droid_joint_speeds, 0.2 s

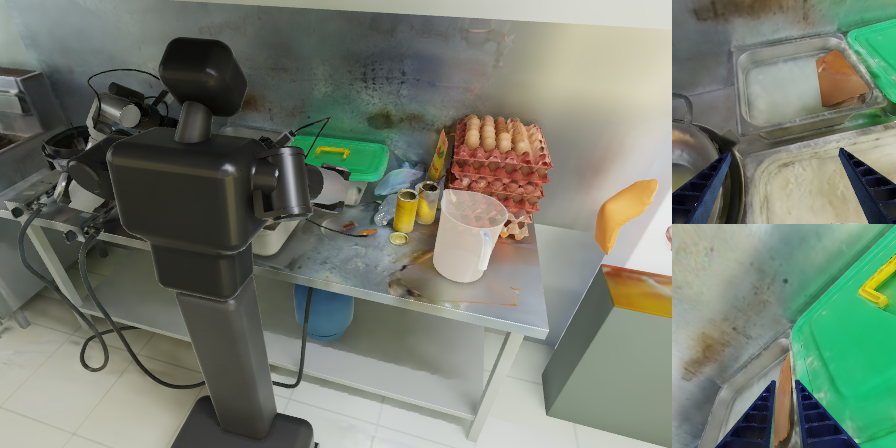R joints -63 -25 67 -100 -157 -78 -138, 556 22 203, 99 6 -14, -5 -71 -70, 19. L joints -15 48 30 -132 58 87 83, 447 319 276, 81 -21 -54, -27 -96 -3, 103. Camera -718 -509 886, 77 19 -61, 24 -97 0

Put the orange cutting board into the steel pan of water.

[0.03, -0.06, 0.00, -0.40, -0.02, -0.30, -0.13, 0.81, 0.00, 0.00, 0.00, 0.00, 0.00, 0.00, 0.00, 0.00]
